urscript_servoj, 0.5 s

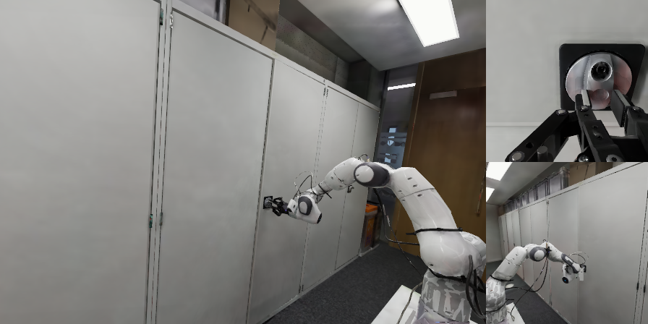R joints -10 37 6 -99 154 133 104, 844 -10 450, 97 23 -1, -1 -1 -100, 28. Camera -48 903 835, 80 -59 -9, -58 -81 9
servoj([-0.1718, 0.6540, 0.1070, -1.7230, 2.6869, 2.3211, 1.8200])
rq_move(172)

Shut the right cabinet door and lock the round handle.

servoj([-0.1804, 0.6873, 0.1154, -1.6748, 2.7262, 2.3382, 1.7963])
rq_move(255)
